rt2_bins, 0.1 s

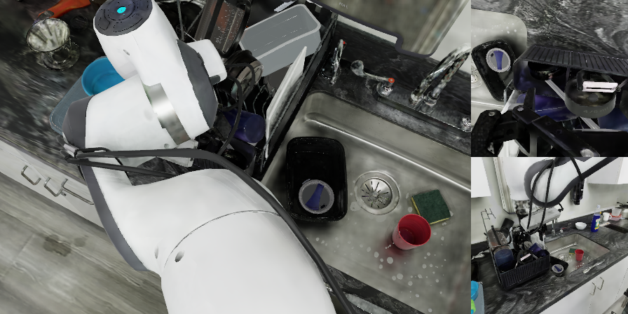R 552 286 256, 10 -13 -99, 7 99 -12, 84. Camera 220 101 1000, 38 12 -92, 32 -95 0

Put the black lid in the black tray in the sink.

0 129 129 126 128 128 131 0
